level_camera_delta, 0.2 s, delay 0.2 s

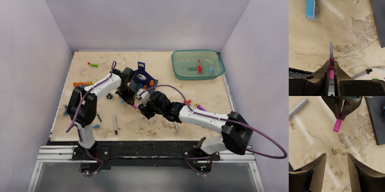R 1 835 375, -65 63 42, 53 -1 85, 43. L -75 881 436, 11 99 -1, 75 -7 66, 7. Camera 954, 0 87 48, 100 0 0

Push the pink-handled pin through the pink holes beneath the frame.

R475506507509517501501 L492504500495486498493
